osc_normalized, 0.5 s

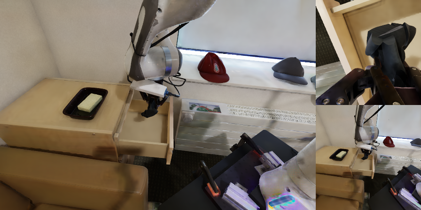R 537 106 44, 0 0 -100, 83 56 0, 33. Camera 76 408 525, 62 -44 -65, -54 -84 6

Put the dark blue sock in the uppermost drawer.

[0.008, 0.020, -0.344, -0.001, 0.000, 0.001, 0.99]
